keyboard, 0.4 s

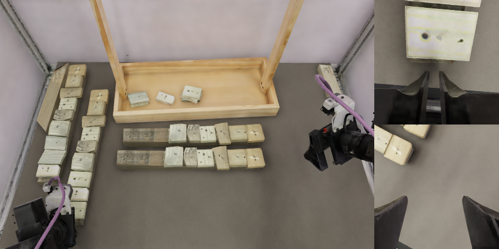R 342 677 328, -35 72 60, 87 0 50, 80. L -331 845 145, -4 88 47, 100 1 6, 16. Camera 875, -1 86 51, 100 1 0

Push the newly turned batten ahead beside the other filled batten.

L> a1 r9 w30 i2 x1
